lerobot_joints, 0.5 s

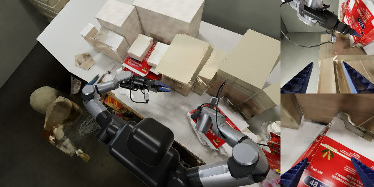R joints 57 -155 -58 -124 -65 52 0, 425 -202 95, 51 -8 -86, 10 -98 15, 103. L joints -26 81 -31 -114 0 -39 109, 370 80 276, 21 -98 0, 0 0 -100, 71. Camera 117 -117 1176, 14 35 -92, 54 -81 -23
{"right_j1.pos": 56.7, "right_j2.pos": -155.0, "right_j3.pos": -58.0, "right_j4.pos": -124.4, "right_j5.pos": -64.8, "right_j6.pos": 52.5, "right_j7.pos": -0.4, "right_grip.pos": 100, "left_j1.pos": -25.6, "left_j2.pos": 80.6, "left_j3.pos": -31.0, "left_j4.pos": -113.7, "left_j5.pos": 0.2, "left_j6.pos": -39.3, "left_j7.pos": 109.1, "left_grip.pos": 69}

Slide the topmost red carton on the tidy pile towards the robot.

{"right_j1.pos": 56.6, "right_j2.pos": -150.1, "right_j3.pos": -56.0, "right_j4.pos": -127.3, "right_j5.pos": -62.7, "right_j6.pos": 51.9, "right_j7.pos": -1.9, "right_grip.pos": 100, "left_j1.pos": -25.6, "left_j2.pos": 80.6, "left_j3.pos": -31.0, "left_j4.pos": -113.7, "left_j5.pos": 0.2, "left_j6.pos": -39.3, "left_j7.pos": 109.1, "left_grip.pos": 68}
